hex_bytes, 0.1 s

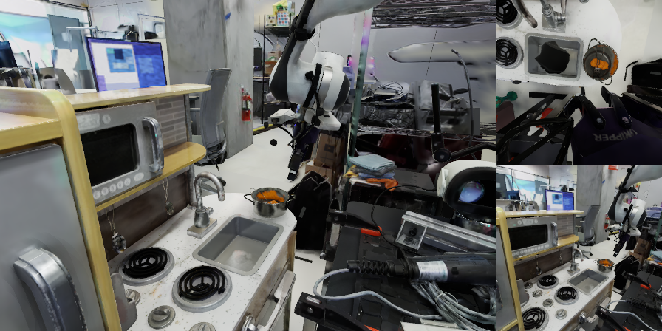R 134 309 782, -23 97 8, 32 0 95, 40. Camera 476, 0 34 94, 100 0 0

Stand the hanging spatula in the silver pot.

done
